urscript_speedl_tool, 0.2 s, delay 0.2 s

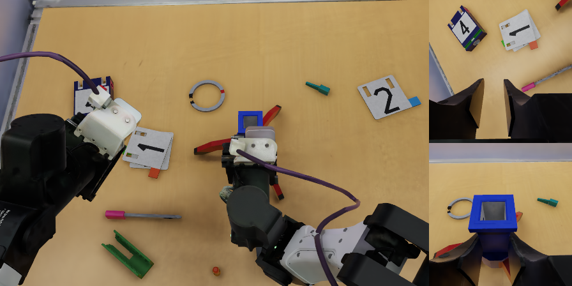R -15 748 372, 3 1 100, 100 2 -3, 31. L -253 663 309, 16 64 75, 77 39 -50, 28. Camera 854, -9 90 43, 99 10 0

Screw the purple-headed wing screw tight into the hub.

speedl(in_tool([-0.023, 0.001, 0.002, 0.00, 0.00, 0.00]), a=5) # right
rq_move(206) # right
speedl(in_tool([0.000, 0.000, 0.000, 0.00, 0.00, 0.00]), a=5) # left
rq_move(169) # left
